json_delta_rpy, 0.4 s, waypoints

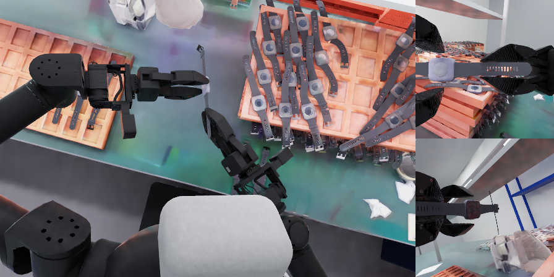R 355 75 316, 66 75 7, -20 27 -94, 20. L 424 104 306, 30 -90 -30, -20 25 -95, 54. Camera 156 24 1122, 17 4 -98, 24 -97 0

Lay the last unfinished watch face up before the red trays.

{"right": {"position": {"x": -28.5, "y": -28.4, "z": -25.3}, "rotation": {"roll": -13.2, "pitch": -3.9, "yaw": 2.1}, "grip": 0.00}, "left": {"position": {"x": -7.6, "y": 35.4, "z": 9.1}, "grip": 0.59}}
